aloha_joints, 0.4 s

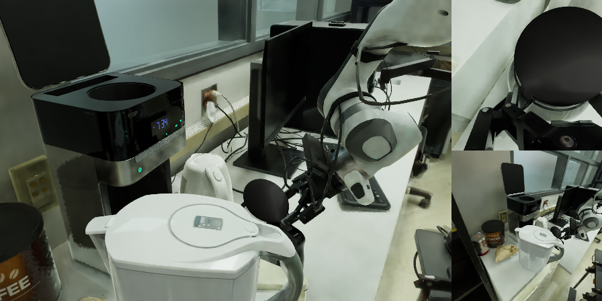R joints -14 23 -9 -137 125 147 23, 515 -171 162, 70 14 -70, 26 -96 6, 88. Camera 407 512 654, 31 -84 -44, -94 -35 0
[-0.250, 0.401, -0.157, -2.397, 2.175, 2.557, 0.407, 1.00]

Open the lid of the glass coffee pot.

[-0.279, 0.426, -0.156, -2.361, 1.948, 2.509, 0.489, 1.00]
